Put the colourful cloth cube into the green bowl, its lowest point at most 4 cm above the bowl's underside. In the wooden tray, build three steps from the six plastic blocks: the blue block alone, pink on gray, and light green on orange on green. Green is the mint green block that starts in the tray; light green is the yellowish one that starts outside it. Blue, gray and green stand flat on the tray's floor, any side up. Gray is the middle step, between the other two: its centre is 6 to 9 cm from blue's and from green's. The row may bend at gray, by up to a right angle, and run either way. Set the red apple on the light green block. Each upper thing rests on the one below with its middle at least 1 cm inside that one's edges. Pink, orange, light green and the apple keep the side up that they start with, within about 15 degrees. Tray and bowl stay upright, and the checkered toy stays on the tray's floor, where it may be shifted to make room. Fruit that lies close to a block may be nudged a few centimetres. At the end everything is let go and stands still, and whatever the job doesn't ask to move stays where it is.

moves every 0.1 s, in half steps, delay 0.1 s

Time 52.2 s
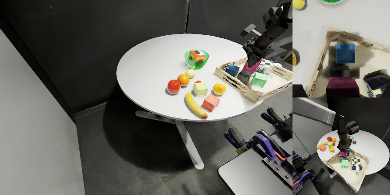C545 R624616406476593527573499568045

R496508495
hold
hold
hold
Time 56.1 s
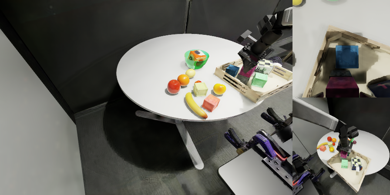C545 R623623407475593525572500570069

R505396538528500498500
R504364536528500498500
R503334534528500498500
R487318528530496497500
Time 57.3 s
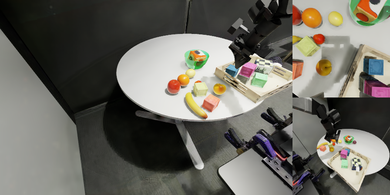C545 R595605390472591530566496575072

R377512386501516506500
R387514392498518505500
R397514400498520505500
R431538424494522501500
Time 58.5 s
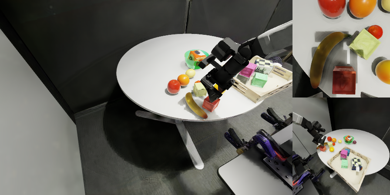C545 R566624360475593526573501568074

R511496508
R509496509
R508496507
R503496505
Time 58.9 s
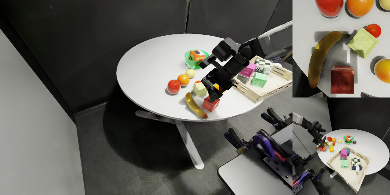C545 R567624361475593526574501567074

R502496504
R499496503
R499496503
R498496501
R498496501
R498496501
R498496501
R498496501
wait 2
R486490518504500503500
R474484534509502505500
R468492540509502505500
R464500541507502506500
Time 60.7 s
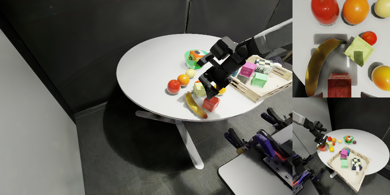C545 R564625365475592529575500566074

R499518494
R497516495
R497516495
R497516495
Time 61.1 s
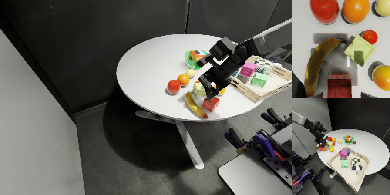C545 R565626365475593529575500566074

R498512496
R497506499
R496500500
R496498500
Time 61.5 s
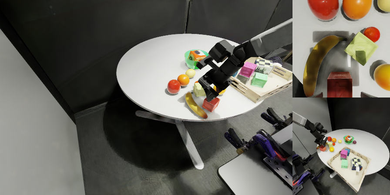C545 R565628364476593527575500566074

R496498500
R496498502
R496498502
R496498502
R496498502
R496498502
R497498504
R497498504
R497504504
R497510504
R499530503
R502548499
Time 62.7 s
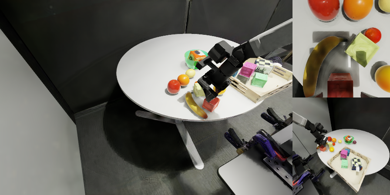C545 R564629365476593528575500566074

R506554490
R516552477493500494500
R518542474493500494500
R517532476493500494500
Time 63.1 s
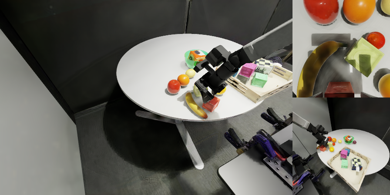C545 R562634367474592530575500566074

R516522477494500496500
R517518479494500496500
R517516479496500495500
R517516479496500495500
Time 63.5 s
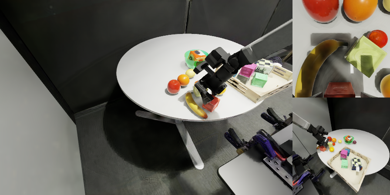C545 R563635367474592529575500566074

R517516479494500496500
R514512482
R507506492
R505504496
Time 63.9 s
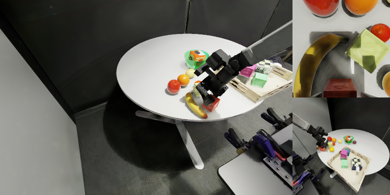C545 R564637365476593528575500566074

hold
hold
hold
R502500499500500500460
R502500499500502500460
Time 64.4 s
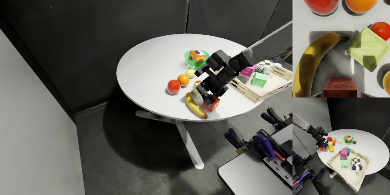C545 R564637365476593527575500566067

R502500499500500500460
R501498502502500499460
R488454526512500507460
R477410549522500514460
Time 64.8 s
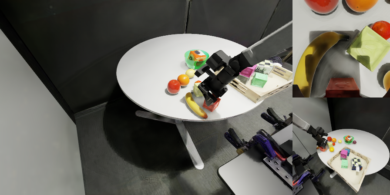C545 R565638364476593527575500566051

R491380555525496515490
R503358563525494515490
R533342575526490512490
R561338577524484509490
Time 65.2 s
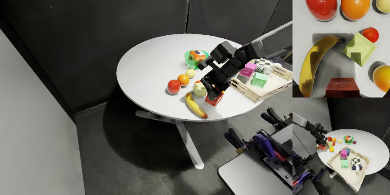C545 R567627366475592529575499566051

R589346580522476505490
R602354584523470502490
R613384588516464501490
R619412587511462499490
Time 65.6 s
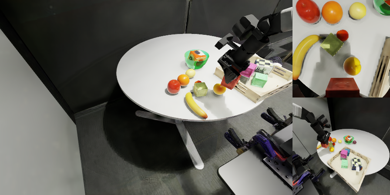C545 R585609374475593528572498569051

R621412591513460498490
R622414590513458498490
R626424584515460499490
R632434586518464500490
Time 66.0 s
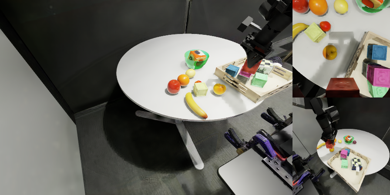C545 R608598384473594522564500577050

R622480575513470500490
R609520566511476499490
R585568544503480501490
R567594526496484502490
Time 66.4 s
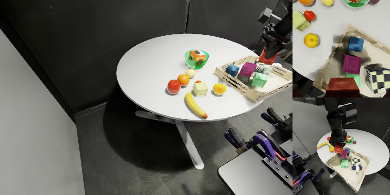C545 R628598393471594521557499582050

R556588529501488502490
R547582524504490503490
R534560515504492503490
R522542509502494504490
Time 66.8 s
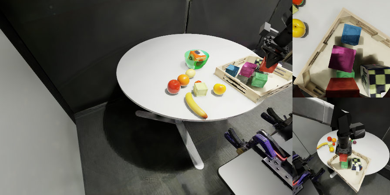C545 R638613397471594518554500584050

R512522507502494504490
R507512510
R506506508
R507502510
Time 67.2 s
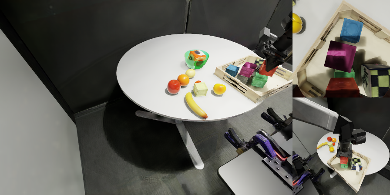C545 R639617397469594517552502585050

R507500510
R506500508
R506500508
R506500508
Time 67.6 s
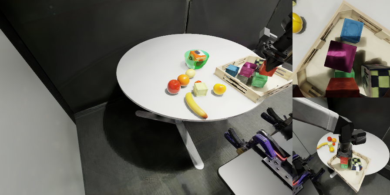C545 R640617397469594517552502586050

R503500507
R502498508
R501494506
R501494506
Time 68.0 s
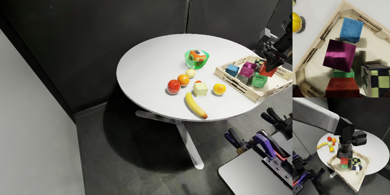C545 R640618398468593517551502586050

R501494506
R501494506
R503494505
R502494504
R501496502
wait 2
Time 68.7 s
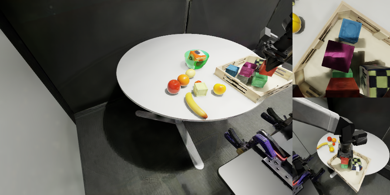C545 R640617398468593518551501586050

R500492513504502498490
R499486527508502498490
R494512516502502499490
R488544497495502503490
R487554482488502503490
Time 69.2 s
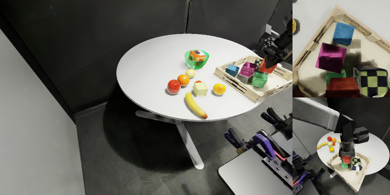C545 R641616402470592523551495586050

R486552476486502504490
R486542471486502504490
R488536475488502503490
R485532474488502503490
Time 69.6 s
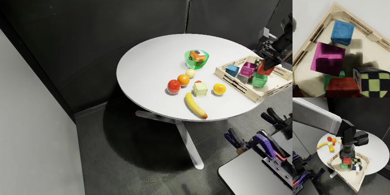C545 R641619403470593523551496586050

R485530474488502503490
R487530473488502503490
R487530473488502503490
R487528473488502503490
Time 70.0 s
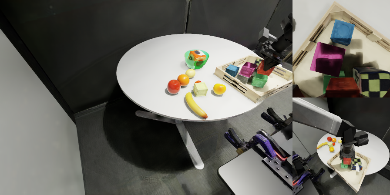C545 R641620403469593522551496586050

R487522477490502502490
R490512489495502503490
R493504494
R496502500
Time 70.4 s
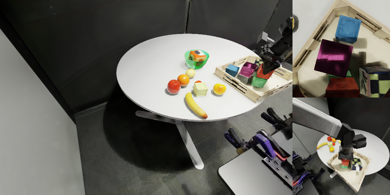C545 R640623400468593519552500585050

R496500500
hold
hold
hold
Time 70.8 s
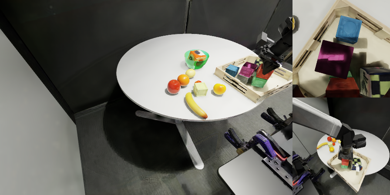C545 R640623400468593519552501585050

hold
R500500500500500500519
R500500500500500500519
R503474505505500497518
R503446512514500496500
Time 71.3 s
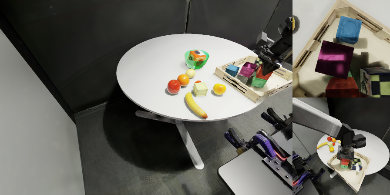C545 R640623400468593519552501585069

R508426525520500495500
R511406537523500493500
R510378535523500493500
R509354533525500492500
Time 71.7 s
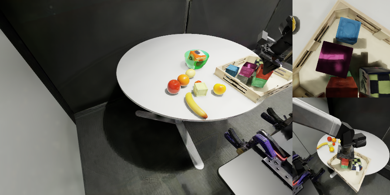C545 R640621400468593519552501585067

R491336528525496492500
R472330524525494492500
R439370507521500497500
R414414492515508499500
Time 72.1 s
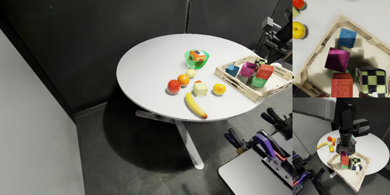C545 R637605401468593521551498586067

R382458474510526502500
R356490462503540505500
R343508453496560506500
R341512449493574508500
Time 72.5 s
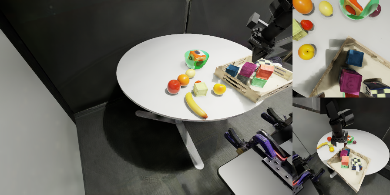C545 R614603399469591528556494582067

R350508449493588508507
R356504453494596507507
R357510468496600506505
R355516484497600504500
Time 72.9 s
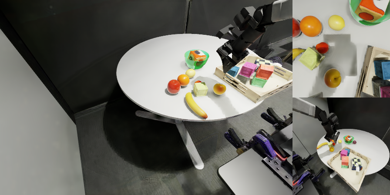C545 R584610391476592531580500560074

R367518490499592503500
R378522496501584502500
R412520506505568502500
R438516518510554502500
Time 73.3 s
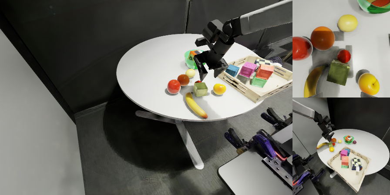C545 R560617384489594533596502528074

R490524525506540499500
R526532527505532496500
R530518526505520497500
R526512517503514496500
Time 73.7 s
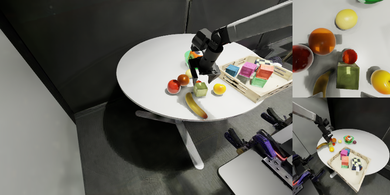C545 R555623384495594534599502511074

R524508513503510496500
R519504513503508496500
R519502511503506496500
R519502511503506496500
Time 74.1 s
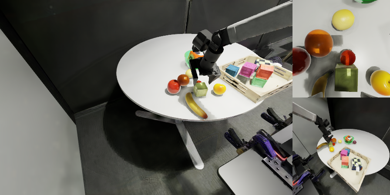C545 R556624384495594535600502509074

R519502511503506496500
R519500511503506496500
R516500510
R511500508
